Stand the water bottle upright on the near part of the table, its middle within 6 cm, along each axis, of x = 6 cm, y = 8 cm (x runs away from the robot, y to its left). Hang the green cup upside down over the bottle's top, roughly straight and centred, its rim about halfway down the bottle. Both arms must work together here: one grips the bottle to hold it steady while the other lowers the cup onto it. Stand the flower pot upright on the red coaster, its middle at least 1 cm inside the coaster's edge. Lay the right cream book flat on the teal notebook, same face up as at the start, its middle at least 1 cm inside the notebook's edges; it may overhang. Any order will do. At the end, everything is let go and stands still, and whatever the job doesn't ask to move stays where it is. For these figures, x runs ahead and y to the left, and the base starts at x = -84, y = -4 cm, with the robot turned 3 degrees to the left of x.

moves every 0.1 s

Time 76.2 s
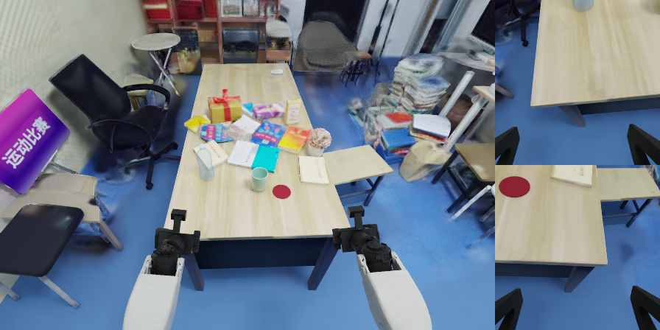C544 R583684363506562578599486503089e576653211 L441686361493563577599515497089e445652210 E500544

R490499494503498500500 L495499499505504499500
R477498489506496501500 L491500496510507498500
R461500477509494503500 L482501490514511496500
R452501470510493504500 L474504486517513495500
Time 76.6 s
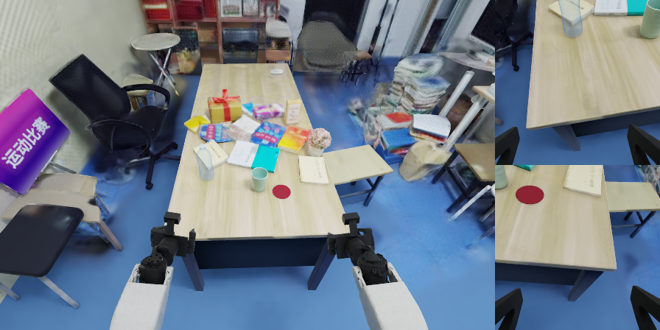C544 R574683357501555584599486508089e576652203 L438682361507547588599511487089e439651206 E500544

R444501464511491505500 L471504485519516493500
R441501463512490505500 L470504486519518491500
R443500463513490506500 L474503489516516491500
R443500463512490506500 L477504492513513491500
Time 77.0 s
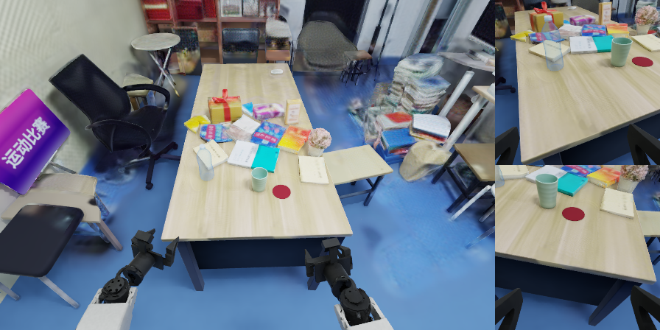C544 R552683344486539591598490520089e573650187 L428682356533520592594504466089e427648202 E500544

R443499463512490507500 L488504500509510493500
R442498463512490508500 L495503509506507495500
R444499464511490509500 L504504516503503498500
R444499464511490509500 L507504518
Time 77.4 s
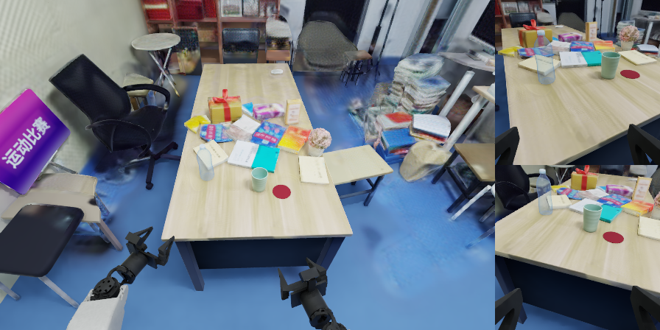C544 R528681329468519593594495533089e571647176 L426683360541511590591501458089e424648208 E500544

R452500469509491507500 L505503511
R459500474507492507500 L504502503
R478499488504496504500e505499499 L501503499e501500500
R485500500502498503500 L501504498
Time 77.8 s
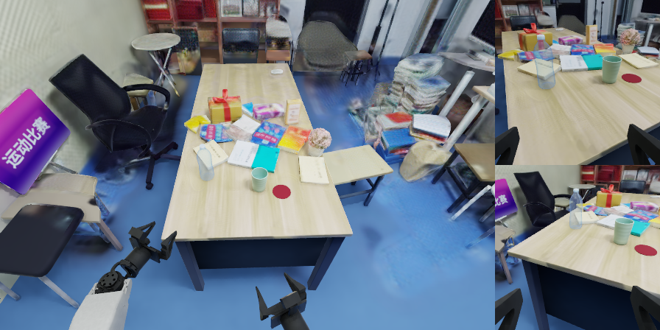C544 R513682320458510590591500542089e570645172 L427681363541510591591501458089e425648211 E500544

R493499505e509504511 L501504498e501500499
R490497508503499502500 L501504498
R492498505503499501500e510504512 L501504498e501500499
R492501511 L501503498
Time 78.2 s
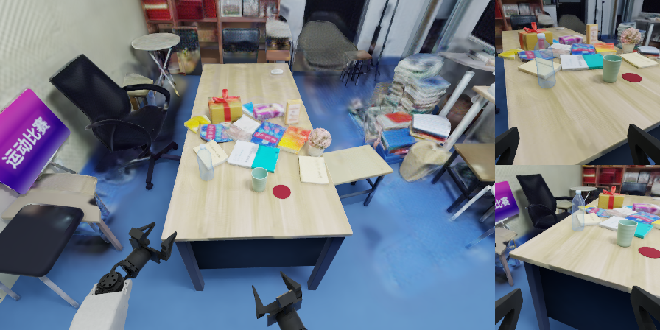C544 R511683321458508590590500543089e573646175 L427682363541510591591501459089e425648211 E500544

R490500518 L501502499
R495498517
R497496510
R498496504
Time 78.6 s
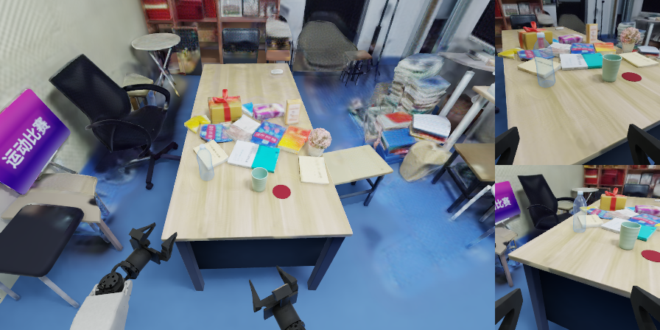C544 R509684325457507590590499544089e572648180 L427683362541510591591501458089e425648210 E500544

R498498502
R498498501
R498497502
R498497502
R499498501
hold
B505498502
B509495503
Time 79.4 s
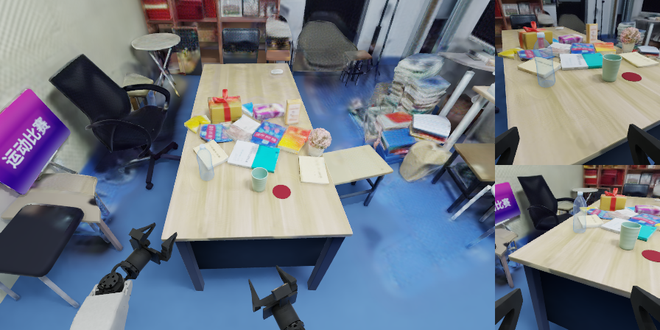C544 R508684325457507590590500543089e572648180 L427683362541510591591501458089e425648210 E500544

B513493503
B516491504
B517491504
B517490505
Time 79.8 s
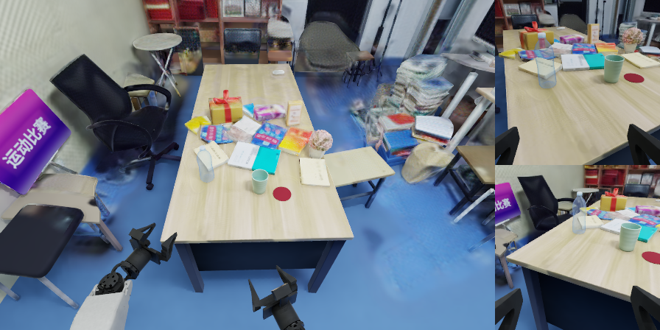C544 R513685325457507590590500543089e576649179 L432684363542510590591501458089e429649210 E500544

B517490505
B517490504
B518490504
B518490504
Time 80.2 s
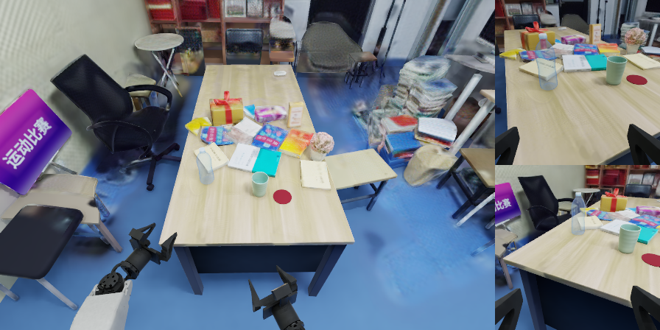C544 R510689326457507590590500543089e574653180 L429688363541510591591501458089e427653211 E500544

B518490505
B517490505
B517491505
B517491504
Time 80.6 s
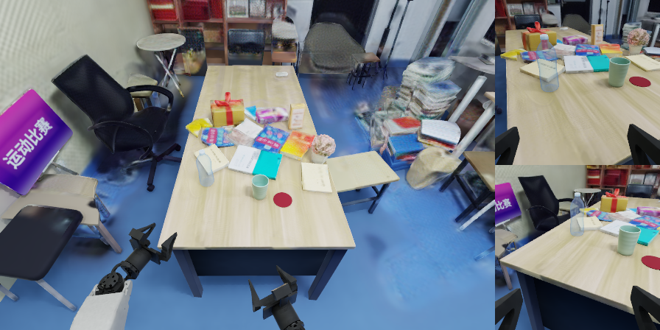C544 R509683324458507591591500542089e570647178 L429682363543510590590501457089e424647211 E500544

B517491504
B517490504
B517490505
B518490505
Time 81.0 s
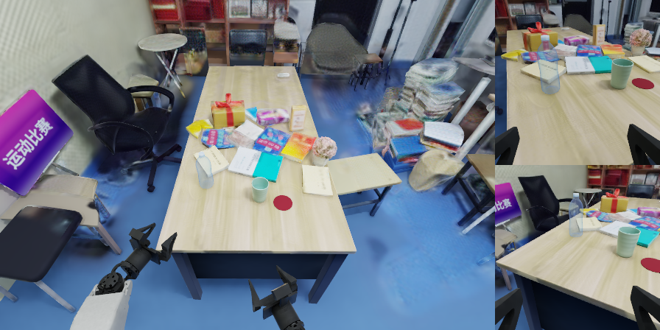C545 R511684324458507590591500542089e573648179 L430683362542510590591501458089e427648210 E500544

B518490505
B518490504
B517490504
B517490505
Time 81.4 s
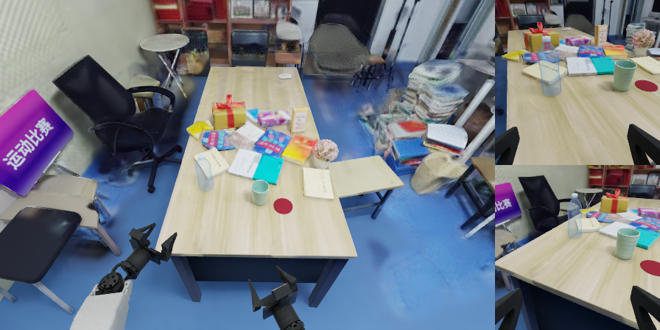C544 R512687323457507590590500543089e576651178 L430686360541510591591501459089e429651208 E500544

B517490505
B517491505
B518490504
B518490504
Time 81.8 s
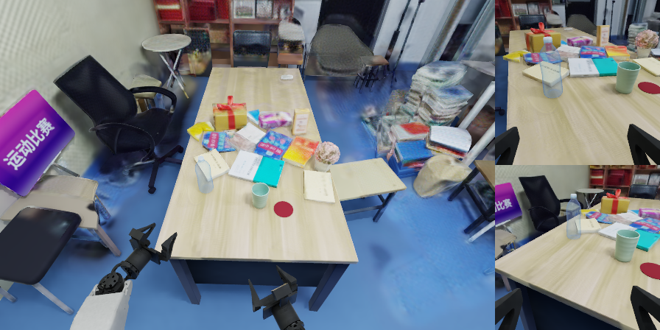C545 R512684322456507590590500544089e576648177 L430683359541510591591501459089e429648207 E500544

B517490504
B517490505
B517490505
B517491505
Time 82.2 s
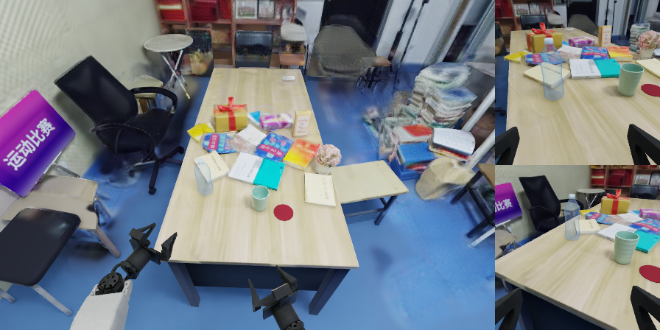C544 R506682327457507590590500543089e569647182 L425682364542510590591501458089e422647212 E500544

B518490504
B518490504
B518490504
B517490505
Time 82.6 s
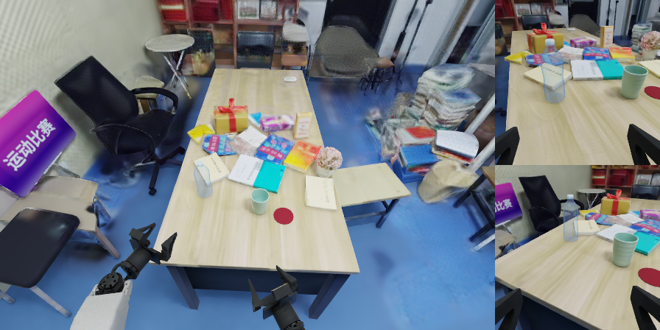C544 R513684323456507590590500544089e578649179 L432683360541510591591501459089e431649208 E500544

B517490505
B517490505
B517490504
B517490504
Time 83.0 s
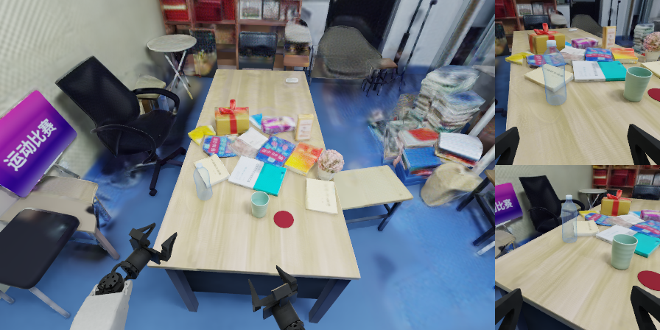C544 R511682326457507590590500543089e575647181 L430681363541510591591501459089e428647211 E500544

B517491504
B517491504
B517491505
B518490505
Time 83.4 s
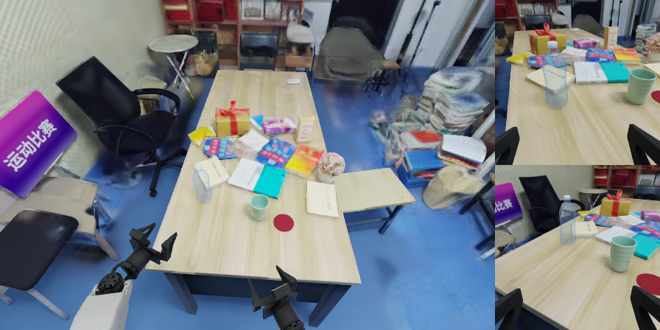C544 R512684325458507591591500542089e573649179 L431683364543510590590501457089e427649212 E500544

B518490505
B518490504
B517490504
B517490504
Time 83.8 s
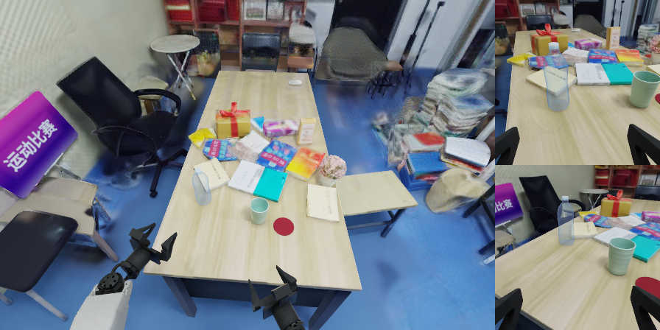C543 R513682329457507590590500543089e577646184 L431681366541510591591501459089e430646214 E500544

B517490505
B517490505
B517490504
B517490504
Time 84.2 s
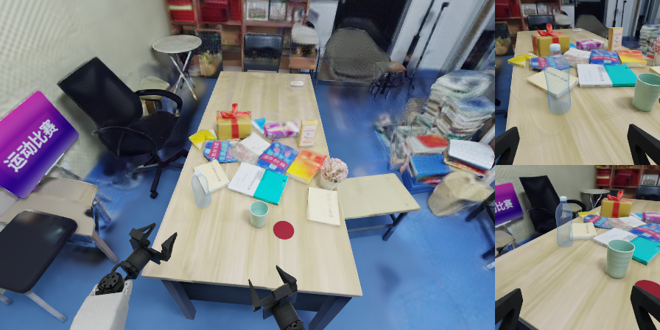C544 R510685324457507590590500543089e574650179 L429684361541510591591501459089e427649209 E500544

B517490505
B518490505
B518490504
B518490504
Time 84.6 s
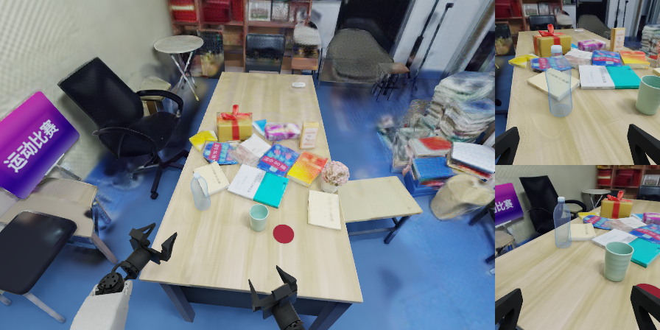C544 R511684323456507590590500544089e575648179 L430683360541510591591501459089e428648208 E500544

B517490504
B517490505
B517490505
B517490505
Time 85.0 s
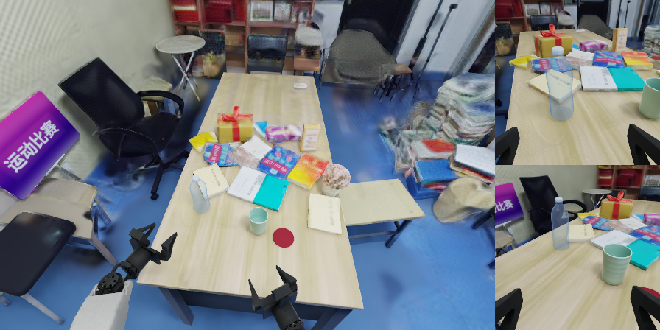C544 R512686326457507590590500543089e576650181 L431685363541510591591501459089e429650211 E500544

B517490505
B517491504
B517491504
B517491504
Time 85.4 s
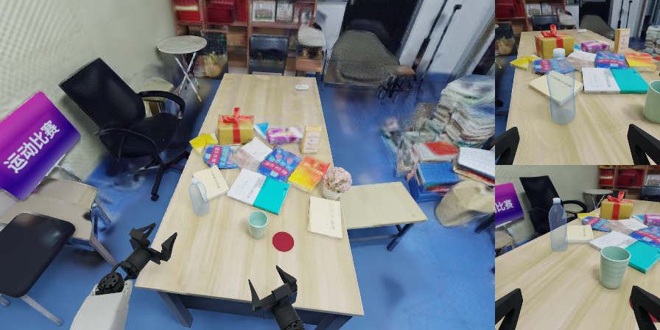C544 R510683323456507590590500544089e574647179 L429682360541510591591501459089e428647208 E500544

B517490505
B517490505
B517490504
B518490504
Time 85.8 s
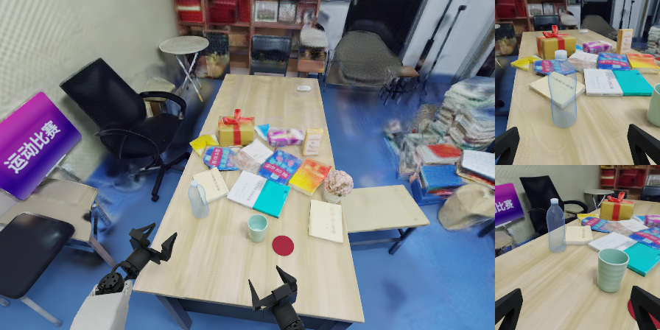C544 R510684325456507590590500544089e574648180 L429683362541510591591501459089e428648210 E500544

B518490504
B518490505
B517490505
B517490505
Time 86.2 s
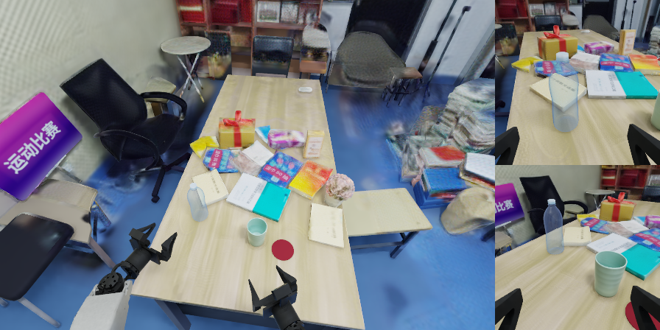C544 R509685327456507589590500544089e575649182 L428684363540510591591501460089e428649211 E500544

B517490504
B517490504
B517490504
B517490505
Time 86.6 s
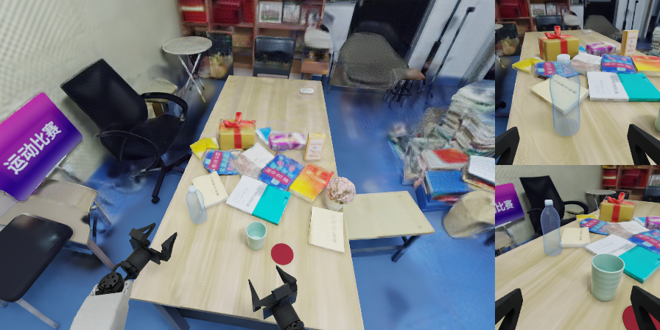C545 R514686323457507590590500543089e578650178 L432685360541510591591501459089e431650208 E500544

B517490505
B517490505
B517490504
B517490504
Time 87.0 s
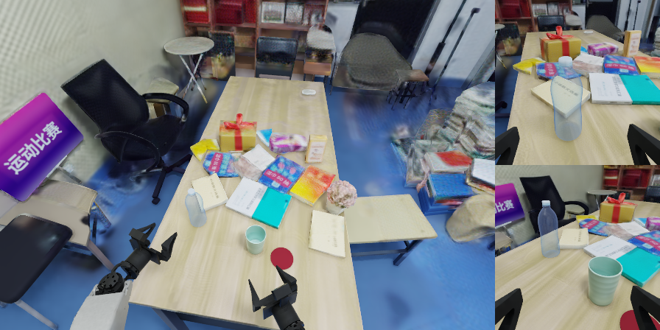C545 R509683324456507590590500544089e573648180 L427682361541510591591501459089e426648209 E500544

B517490504
B517490505
B518490505
B518490505
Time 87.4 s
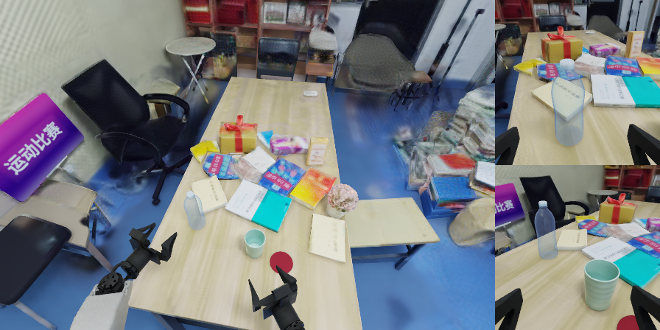C544 R511684324457507590590500543089e574648179 L430683362542510590591501458089e427648210 E500544

B518490504
B517490504
B517490504
B517490505
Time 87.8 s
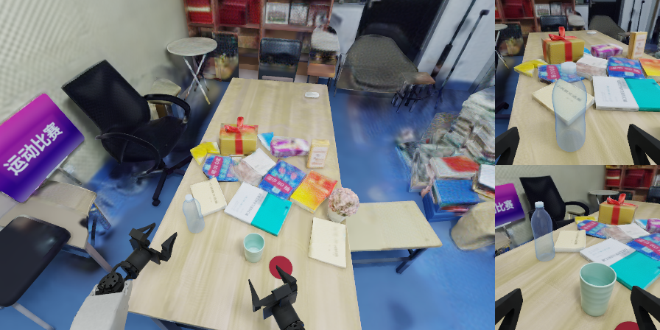C544 R509681325456507590590500544089e574646180 L427681361541510591591501459089e427646209 E500544

B517490505
B517490505
B517490504
B517490504
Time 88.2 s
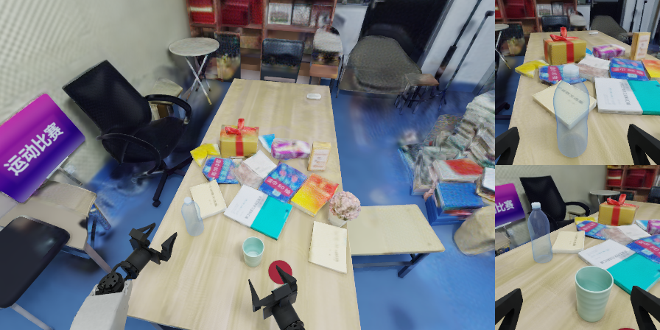C544 R513679326457507590590500544089e577643181 L431678363541510591591501459089e430643211 E500544

B517490504
B517490505
B517490505
B517491505
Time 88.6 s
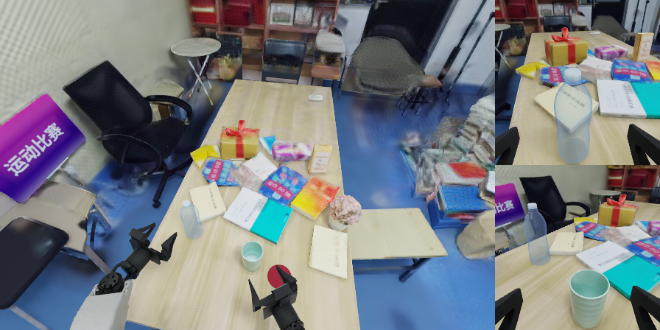C545 R512687323458507591591500542089e573652177 L431686362542510590590501457089e427652210 E500544

B517491504
B517490504
B517490504
B517490505
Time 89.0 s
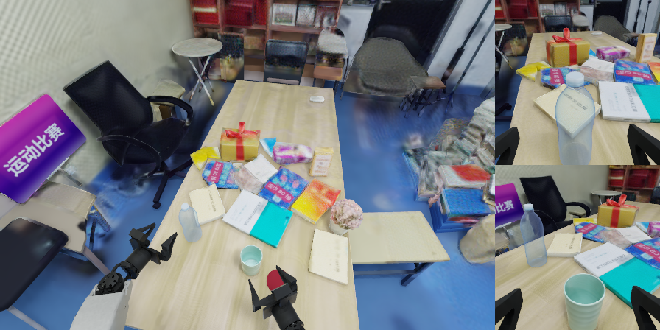C545 R513685325456507590590500544089e577649180 L431684362541510591591501459089e430649210 E500544

B517490505
B513492503
B509495502
B505497501
